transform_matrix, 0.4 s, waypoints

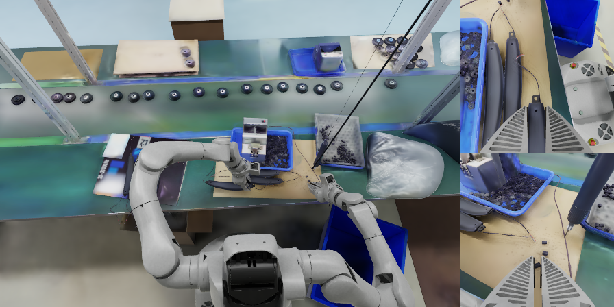R 438 -357 32, 59 22 -78, 34 -94 -1, 10. L 436 -44 65, -5 -27 -96, -99 16 0, 30. Camera -95 39 1341, 49 0 -87, -4 -100 -2
right matrix: 0.732 0.341 0.590 0.438 0.259 -0.940 0.222 -0.357 0.630 -0.009 -0.777 0.032; gripper: 0.010
left matrix: -0.151 -0.987 -0.046 0.436 -0.949 0.158 -0.275 -0.044 0.278 0.002 -0.960 0.065; gripper: 0.030

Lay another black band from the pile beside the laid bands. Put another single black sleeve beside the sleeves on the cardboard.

right matrix: 0.729 0.342 0.593 0.443 0.262 -0.940 0.219 -0.356 0.633 -0.005 -0.775 0.028; gripper: 0.000
left matrix: -0.162 -0.986 -0.048 0.427 -0.947 0.169 -0.272 -0.103 0.276 0.002 -0.961 0.061; gripper: 0.022
